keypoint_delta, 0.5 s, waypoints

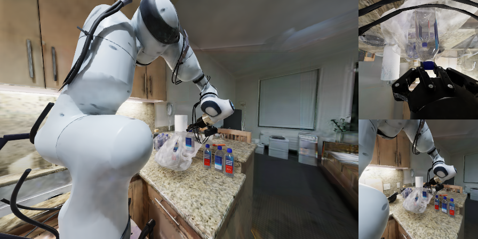R 75 123 757, -59 48 64, -73 2 -69, 31. Camera 422, 0 6 100, 100 1 0

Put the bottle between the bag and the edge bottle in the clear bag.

R447560542498505494504504500
